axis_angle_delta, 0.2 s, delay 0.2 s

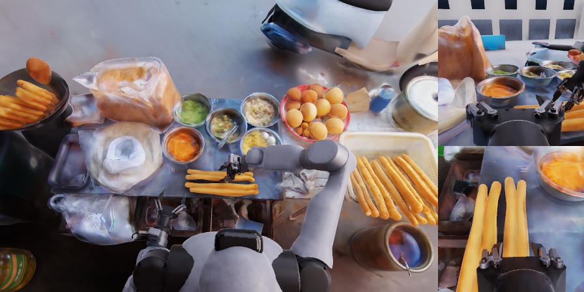R 442 44 28, 3 54 -84, 100 1 4, 59. L 309 238 178, 96 -16 -24, -17 -99 0, 90. Camera 13 34 1264, 43 1 -90, 3 -100 0

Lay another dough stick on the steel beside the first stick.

right position: -0.2 -0.5 5.7; rotation: 0.67 -0.71 -0.22 0.4; gripper: 9.0
left position: 0.0 0.0 0.0; rotation: 0.97 -0.20 -0.13 0.1
